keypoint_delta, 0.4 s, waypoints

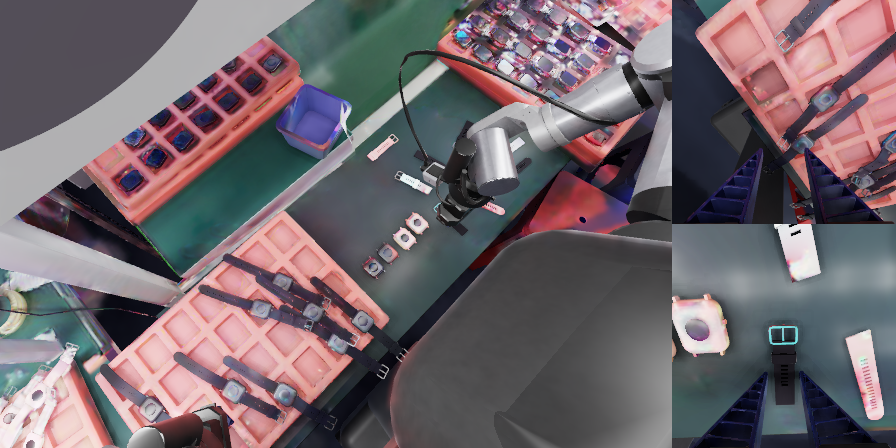R 281 850 313, 0 100 0, 74 0 67, 34. L -171 696 -126, 0 100 -1, -27 1 96, 44. Camera 862, 0 94 33, 100 0 0

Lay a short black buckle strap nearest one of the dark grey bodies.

R501500501524500523474500478 L500500500501500496499500504
